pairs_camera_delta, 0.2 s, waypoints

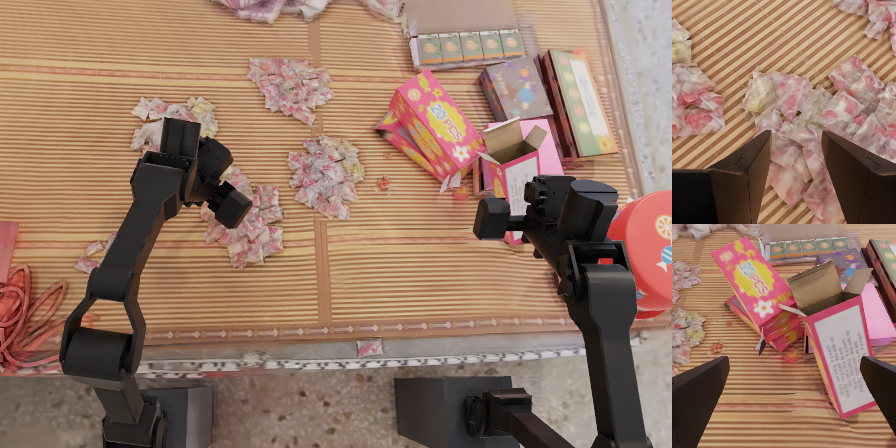R 295 -41 845, -12 -50 86, 99 -1 13, 86. L -223 -71 989, 19 -6 98, 79 60 -12, 33. Camera 1012, 12 -28 -95

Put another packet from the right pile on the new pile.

R: position x=+0 y=+0 z=+0 rotation rx=+0.1 ry=+0.0 rz=+0.0 | L: position x=+59 y=-27 z=+16 rotation rx=+1.3 ry=+3.8 rz=+6.9 grip=-1
